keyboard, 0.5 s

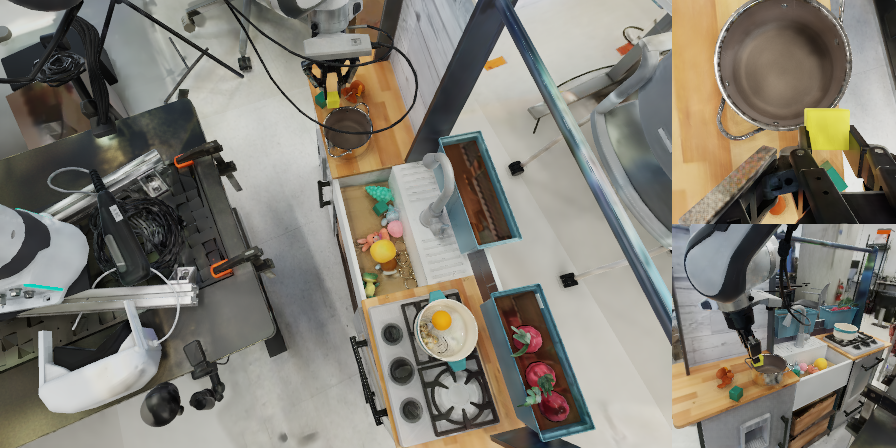R -9 765 597, 6 96 -29, -99 2 -15, 29. Camera 883, 0 95 32, 100 0 0

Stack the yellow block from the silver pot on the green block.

> a18 f20 w40 q3 j1 x29
